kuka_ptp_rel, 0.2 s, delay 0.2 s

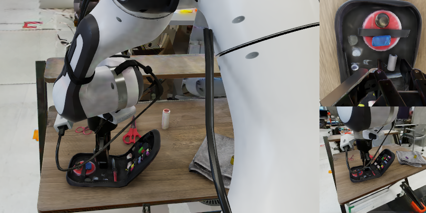R joints 27 37 -3 -116 1 153 117, 540 243 23, 1 -1 -100, 100 -5 1, 31. Camera -254 204 704, 83 -10 -54, -9 -99 5

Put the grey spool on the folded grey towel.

PTP_REL {A1 0.39, A2 0.15, A3 -0.36, A4 0.10, A5 0.48, A6 0.00, A7 -0.30}
